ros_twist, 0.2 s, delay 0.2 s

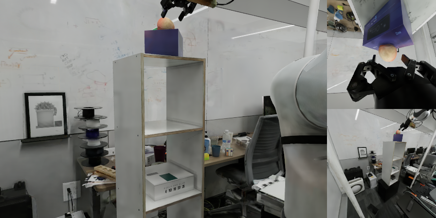R 672 -144 464, 79 6 -61, -9 100 -3, 88. Camera -154 366 184, 86 -49 -10, -50 -87 0

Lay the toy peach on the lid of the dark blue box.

twist: {linear: {x: -0.042, y: -0.004, z: 0.006}, angular: {x: 0.03, y: -0.19, z: -0.01}}
gripper: {position: 0.088}
